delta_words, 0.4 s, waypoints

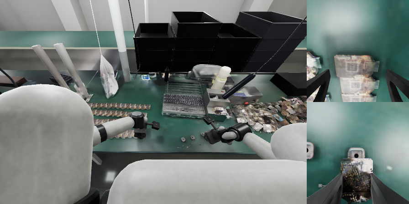R 329 659 340, -14 92 38, 92 -2 39, 35. L -76 667 372, -1 100 0, -5 0 -100, 75. Base. Camera 694, 0 72 69, 100 0 0

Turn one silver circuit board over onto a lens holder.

R left 4 down 5 away 13 tipaway 0 close 10 L down 6 near 1 cw 1 open 1 B500500500
